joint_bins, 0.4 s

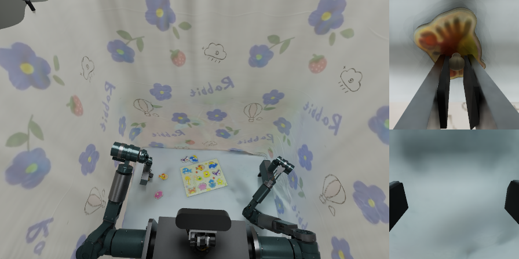R joints -68 105 121 -115 -27 127 48, 422 -405 77, -4 5 -100, -100 0 4, 80. L joints -39 105 103 -106 1 -25 -94, 432 407 21, 0 34 -94, -100 0 0, 11. Camera -71 21 1251, 62 3 -79, 5 -100 0

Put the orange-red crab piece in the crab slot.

128 128 128 128 128 128 128 255 124 128 127 126 128 126 128 0
